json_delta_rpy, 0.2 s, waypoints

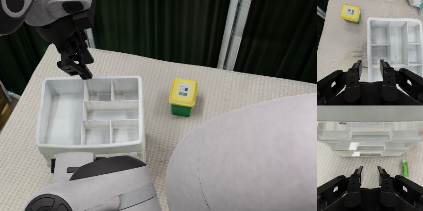R 254 198 125, 43 11 -89, 25 -97 0, 27. L 460 257 293, 7 -25 -97, -97 -25 0, 35. Camera 10 -2 869, 55 13 -82, 22 -97 0

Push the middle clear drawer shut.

{"done": true}
